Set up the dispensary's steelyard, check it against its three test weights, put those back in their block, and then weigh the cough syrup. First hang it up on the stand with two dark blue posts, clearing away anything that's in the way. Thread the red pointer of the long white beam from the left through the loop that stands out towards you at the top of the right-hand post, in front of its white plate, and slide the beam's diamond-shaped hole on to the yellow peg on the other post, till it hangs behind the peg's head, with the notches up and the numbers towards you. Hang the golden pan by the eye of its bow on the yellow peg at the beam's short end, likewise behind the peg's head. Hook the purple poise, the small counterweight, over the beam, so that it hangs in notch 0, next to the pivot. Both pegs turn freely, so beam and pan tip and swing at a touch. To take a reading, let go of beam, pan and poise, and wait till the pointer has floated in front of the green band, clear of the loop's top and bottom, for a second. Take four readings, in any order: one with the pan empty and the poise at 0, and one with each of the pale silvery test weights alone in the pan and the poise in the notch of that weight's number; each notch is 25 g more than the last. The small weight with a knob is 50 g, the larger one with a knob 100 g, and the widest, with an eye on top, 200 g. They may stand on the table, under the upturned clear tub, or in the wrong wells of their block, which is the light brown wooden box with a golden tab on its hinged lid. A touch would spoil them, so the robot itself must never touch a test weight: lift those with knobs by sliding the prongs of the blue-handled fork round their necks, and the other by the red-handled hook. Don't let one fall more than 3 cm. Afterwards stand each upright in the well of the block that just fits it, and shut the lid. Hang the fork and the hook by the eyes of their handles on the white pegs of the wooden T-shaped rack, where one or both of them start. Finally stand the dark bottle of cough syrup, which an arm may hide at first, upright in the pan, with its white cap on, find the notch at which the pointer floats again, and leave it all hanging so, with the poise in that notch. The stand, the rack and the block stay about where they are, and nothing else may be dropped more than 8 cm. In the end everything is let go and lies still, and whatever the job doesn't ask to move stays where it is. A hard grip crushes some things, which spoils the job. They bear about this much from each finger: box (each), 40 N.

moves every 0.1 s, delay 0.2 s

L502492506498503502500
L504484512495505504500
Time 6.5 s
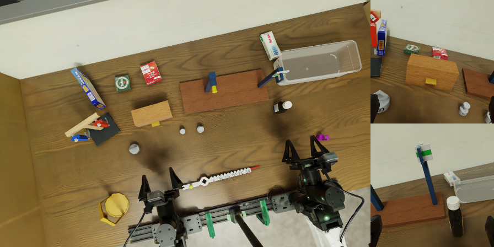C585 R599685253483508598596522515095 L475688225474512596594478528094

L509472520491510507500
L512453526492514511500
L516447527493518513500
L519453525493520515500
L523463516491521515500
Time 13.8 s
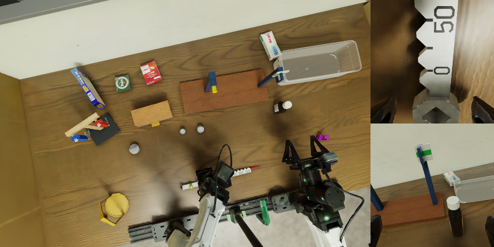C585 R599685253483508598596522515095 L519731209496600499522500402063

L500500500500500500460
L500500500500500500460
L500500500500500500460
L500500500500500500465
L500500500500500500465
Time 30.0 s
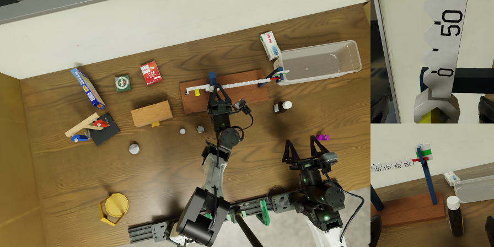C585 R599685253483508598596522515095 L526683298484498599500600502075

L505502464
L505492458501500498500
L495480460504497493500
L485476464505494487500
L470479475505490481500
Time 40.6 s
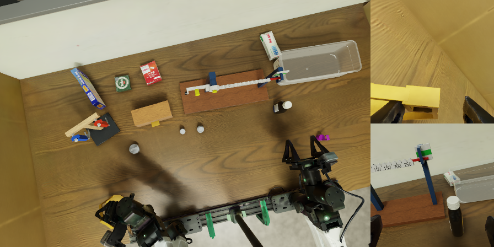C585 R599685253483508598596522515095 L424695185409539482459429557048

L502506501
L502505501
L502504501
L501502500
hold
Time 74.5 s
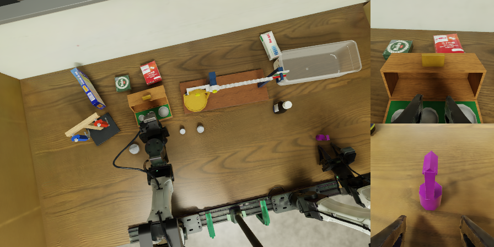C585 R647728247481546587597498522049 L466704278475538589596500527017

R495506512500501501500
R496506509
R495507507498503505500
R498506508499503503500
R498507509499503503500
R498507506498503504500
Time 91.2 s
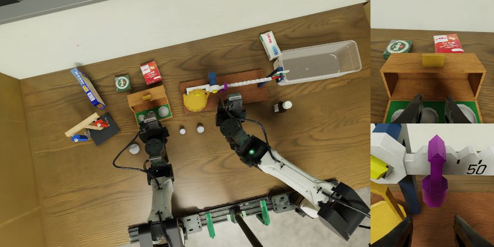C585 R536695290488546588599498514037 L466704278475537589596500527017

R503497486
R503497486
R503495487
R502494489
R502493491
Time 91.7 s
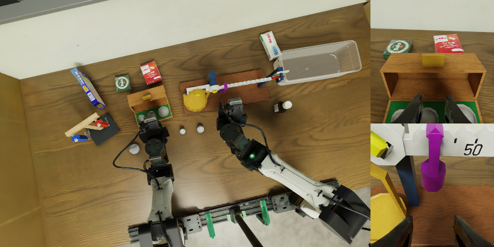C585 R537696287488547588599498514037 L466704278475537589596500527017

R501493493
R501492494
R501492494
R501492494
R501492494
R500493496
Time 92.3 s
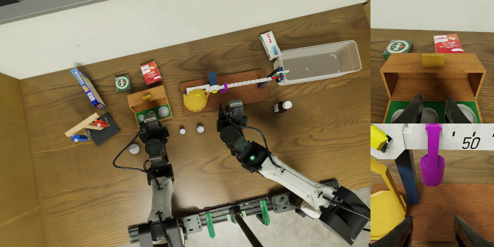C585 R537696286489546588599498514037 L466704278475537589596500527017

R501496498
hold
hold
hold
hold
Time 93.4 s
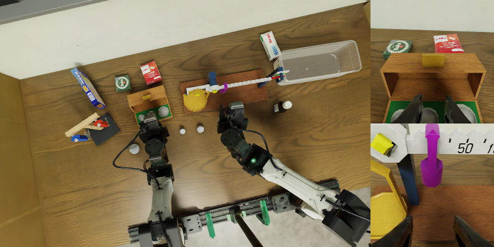C585 R537695285489545589599498513037 L466704278475537589596500527017

hold
hold
hold
hold
hold
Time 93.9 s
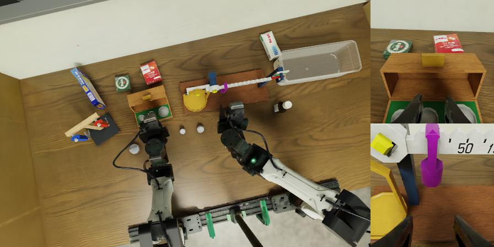C585 R537695285489545589599498513037 L466704278475537589596500527017

hold
R499499500504499500500
R500498500508498501500
R502499499513498500500
R504500498517498498500
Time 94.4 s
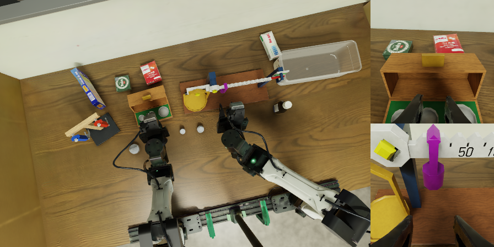C585 R536693285486539591599503514037 L466704278475537589596500527017

R505503504518499495505
R505512510516500491505
R505524509508501487500
R504528510501501485500
R504522511499501488500
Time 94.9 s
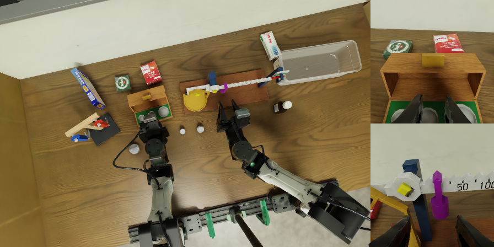C585 R535687286481511598598508518041 L466704278475537589596500527017

R503516514499502492500
R502514516499502494500
R500512518499501495500
R499509519499501496500
R498507517500500497500
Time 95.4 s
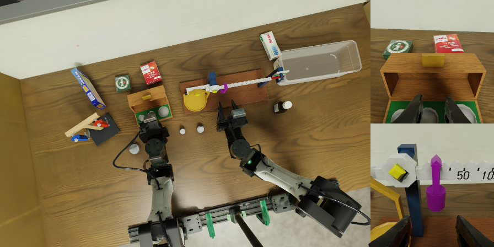C585 R536691288483513598599502517041 L466704278475537589596500527017

R497508514499500496500
R497509511499499496500
R498508510499500497500
R498509510499500496500
R498509510499500496500
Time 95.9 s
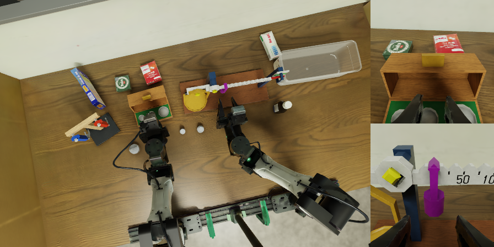C585 R536690290484512598599502516041 L466704278475537589596500527017

R499507508499500497500
R499504504
R499502502
hold
hold
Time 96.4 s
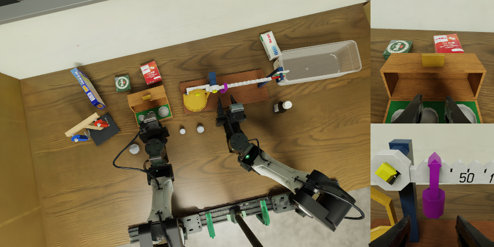C585 R535692292484513598599499516041 L466704278475537589596500527017

hold
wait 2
R499501507
R499501513
R498502515
R498501510
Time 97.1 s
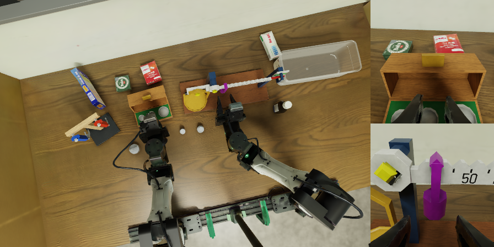C585 R535693294485513598599499516041 L466704278475537589596500527017

R497501507
R497501507
R497501508
R498502508
R498502508
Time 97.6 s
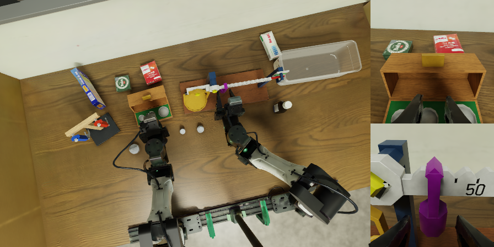C585 R535693299485514598599499516041 L466704278475537589596500527017

R498501506
R498501503
hold
hold
hold
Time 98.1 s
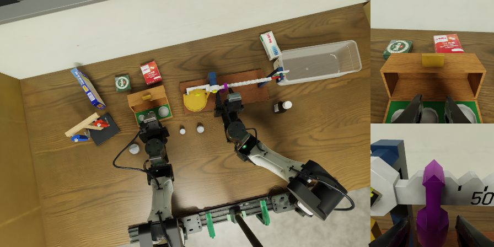C585 R534694301484514598599499516041 L466704278475537589596500527017

R500500500500500500460
R500500500500500500460
R500500500500500500478
R500500500500500500478
R500500500500500500478
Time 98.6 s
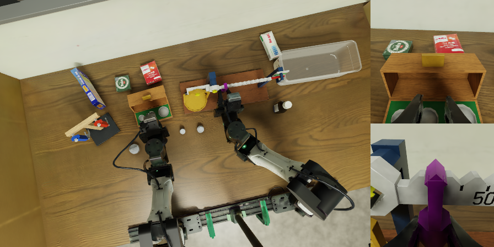C585 R534694301484514598599499516024 L466704278475537589596500527017

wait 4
R499491499
R497481498
R497477497501499502490
R497472496503499503490
R500474498504499504490
R503476499504499504490
R508479500503499504490
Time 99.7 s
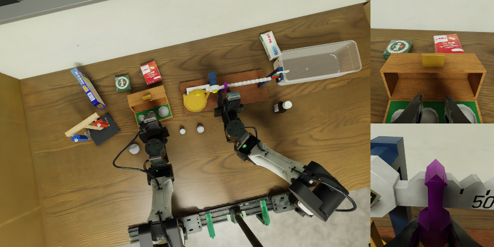C585 R534694301485516598599496515024 L466704278475537589596500527017

R512481500503499504490
R515482500503500504490
R517484500503501504490
R519485501503502503490
R521488501503503503490
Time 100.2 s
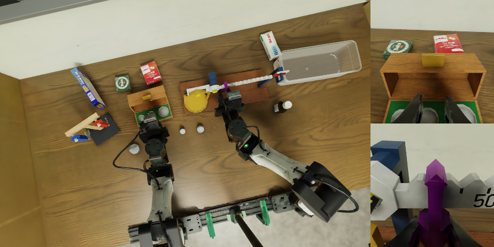C585 R534693301482516597598497519024 L466704278475537589596500527017

R523489501503504502490
R525491501502504502490
R522490500502505502490
R518489500502504502490
R513486499502503503490
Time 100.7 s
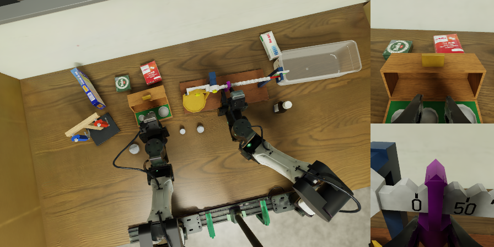C585 R538694302482516597598497519024 L466704278475537589596500527017

R512486499502503503490
R512486499503503503490
R512486499503503503490
R510488499502503502490
R506493498
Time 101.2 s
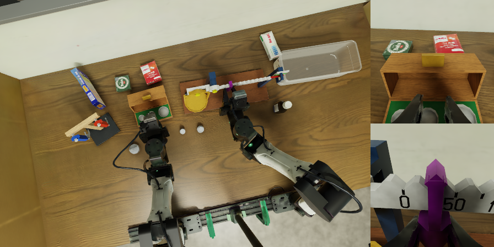C585 R539692302482514597598498518024 L466704278475537589596500527017

R501496497
R498499497
R497500498
R497500498
R497500498
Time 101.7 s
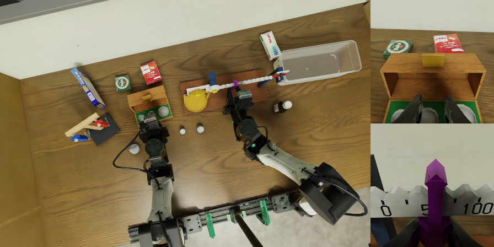C585 R542690303485513598599499515024 L466704278475537589596500527017

R497500499
R498499499
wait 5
R498503499
R497506498499499500490
R497509498498499499490
R497509498
R497511497
R497514497498499498490
R497516497497499497490
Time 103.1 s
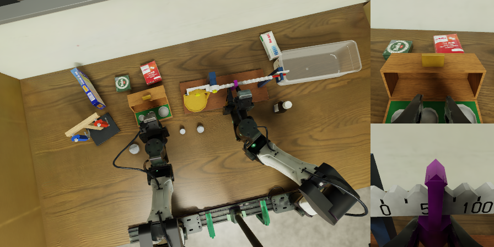C585 R542691302485514598599499515024 L466704278475537589596500527017

R497515498498499498490
R497514498498499498490
R497514498498499498490
R497514498498499498490
R497514498498499498490
R497514499498499498490
R498513499
R498512500
R499510500
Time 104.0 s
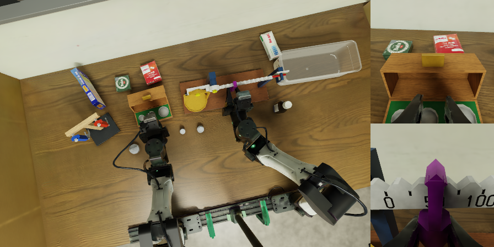C585 R541692302485514598599498516024 L466704278475537589596500527017

R499507500
R499503499
R499502499
R499502500
hold
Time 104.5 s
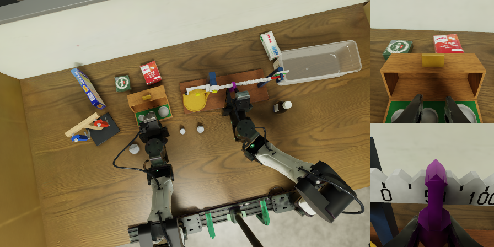C585 R542694302485516598599498515024 L466704278475537589596500527017

hold
hold
R500500500500500500514
R500500500500500500514
R500500500500500500512
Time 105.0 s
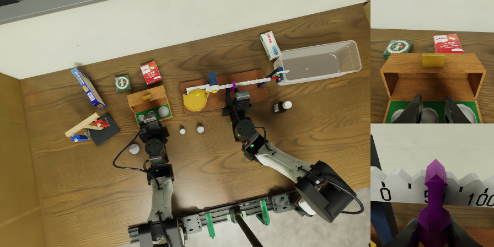C585 R542694302485516598599497515025 L466704278475537589596500527017

hold
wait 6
R502496490 L489496495498499499500
R504493481 L478492489497497499500
R507491472 L468483485496495498505
R509481470502500502500 L463475484497495498505
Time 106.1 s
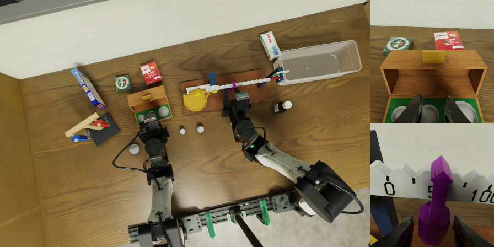C585 R541698299483519597598496518036 L464706276474542587596500528017

R511478472503501504500 L465472488499496499500
R515477477503498504500 L464471491500497499506
R518479480502495504500 L464475489498497499506
R519478481502492504500 L462477488497497499500
R516477484502488504500 L462476488498497499506
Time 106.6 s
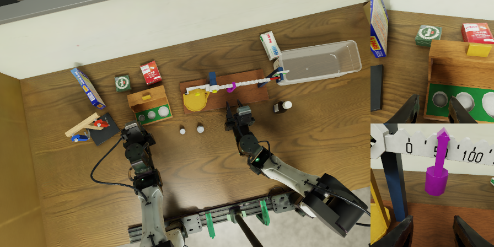C585 R545697286480521596597494522036 L449702267468552579592498538026

R517478487501486503500 L461475488498497499506
R516479489501485502500 L462475487498497500500
R514480488501483501500 L461477487498497500506
R513482487501482501500 L461479487498498500506
R513482486501481501500 L460482487497498500500
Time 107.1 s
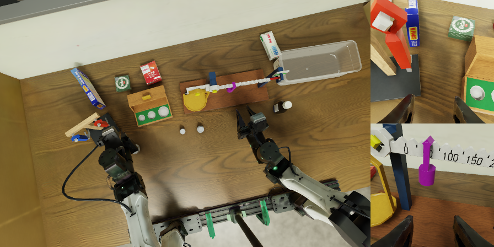C585 R552692280465522591593498537036 L433699258465562571589497546034

R511482485501482501500 L460484487496498500506
R509482485502482501500 L460489486495497499506
R508483485502483501500 L461494486494497498500
R504487489502487500500 L473497492496499499500
R502489491503489500500 L475499497497500499500
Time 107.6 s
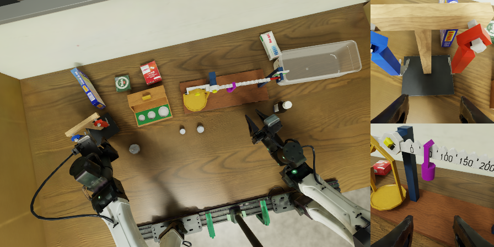C585 R559689275449524582585500553036 L417694250461568563584498554042

R503491493503491500500 L476501498497500499500
R506492494502493500500 L473503498497499498500
R506491494502494500500 L476503498497499499500
R505491496503496500500 L482501500
R504491497503498500500 L487504503
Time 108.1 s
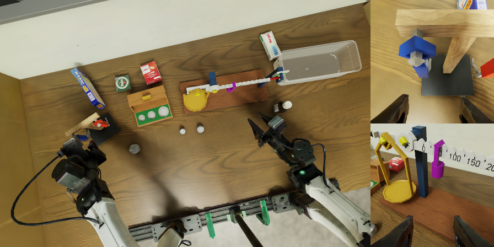C585 R559688273440524576579501562036 L409694248461571558583499556042

R504493498 L490506505
R505492499 L491508506
R505493500 L490507507
R505493500 L490506508
R504494500 L490506508
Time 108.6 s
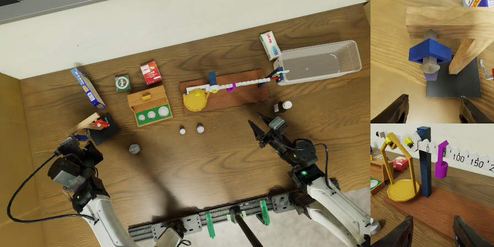C585 R559687272439524575577500563036 L407696248461572557583500556042

R503497500 L491504507
L493502506
L493500506
L493499506
L494499505
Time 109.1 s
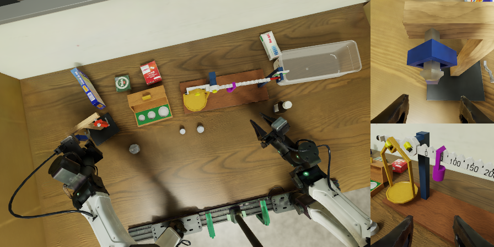C585 R560686272439522576578499563036 L406698249461572557583500556042

L494499505
L496500504
L497500502
hold
hold
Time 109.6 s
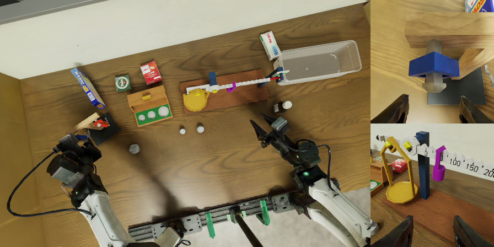C585 R560686272439522576578499563036 L404698251461572558583500556042

hold
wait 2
L498505504
L497509508
L497512510
L499510508
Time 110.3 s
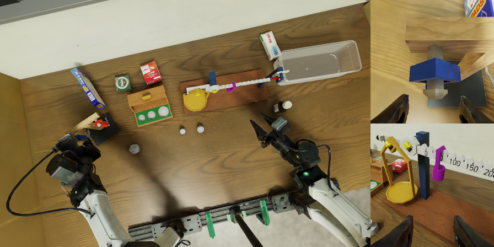C585 R560686272439522576578499563036 L403699252461571559583500555042

L499507506
L499505507
L499505507
L499507507
L500508508
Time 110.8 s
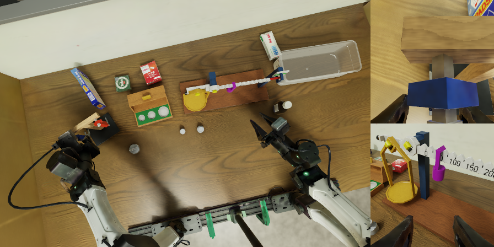C585 R560686272439522576578499563036 L401702254461571558583500555042

L501506507
L502504505
L502501504
L502500504
L503501503
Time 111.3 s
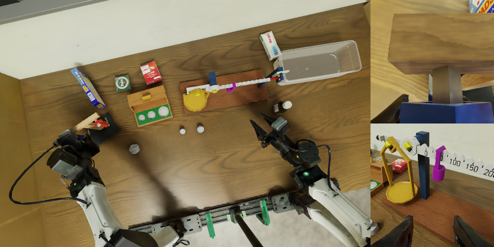C585 R560686272439522576578499563036 L400704255461571558583500555042

L504502502
L503502502
L502502500
L501502499
L500502499
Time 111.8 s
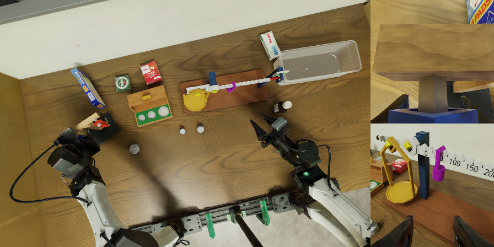C585 R560686272439522576578499563036 L401704256461571559583500555042

L501502499
L501502499
L501502499
hold
L501502499
L501502499
L501502499
L501502499499501499460
L501502499499500499460
L500501499499500499481
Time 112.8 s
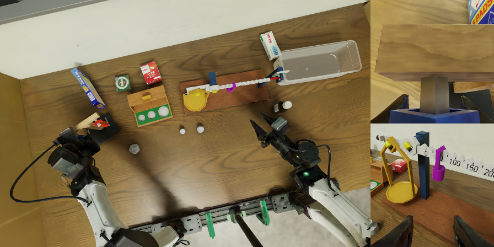C585 R560686272439522576578499563036 L401704256461571558583500556019

L500501499499500499487
L500501499499500499487
L500501499499500499487
hold
hold
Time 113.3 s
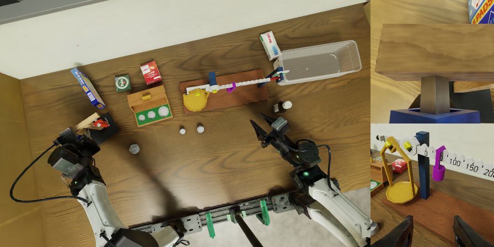C585 R560686272439522576578499563036 L401704256461572558583500556014

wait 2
L499500498
L498498496
L500497496501500501490
L502496496
L502496496
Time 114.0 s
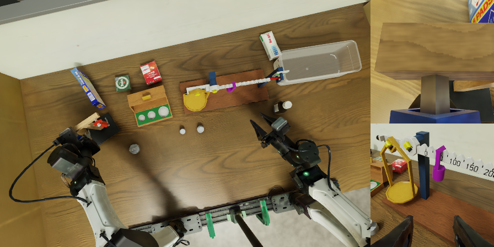C585 R560686272439522576578499563036 L401704256461572557583500556014

L502496496
L502496496
L502497496
L502496496
L502497496
L502497496
L502497497
L501497498
L500497499
